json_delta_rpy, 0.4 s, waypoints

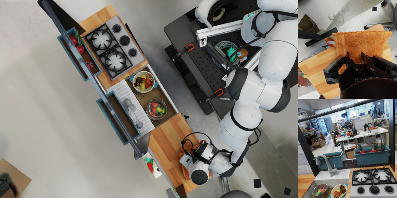R 562 404 19, -14 5 -99, 43 90 -1, 49. Camera 627 10 1473, -2 -1 -100, -84 55 1

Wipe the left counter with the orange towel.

{"arm": {"position": {"x": -10.3, "y": -86.6, "z": -8.2}, "rotation": {"roll": 0.5, "pitch": 0.4, "yaw": 0.5}}}
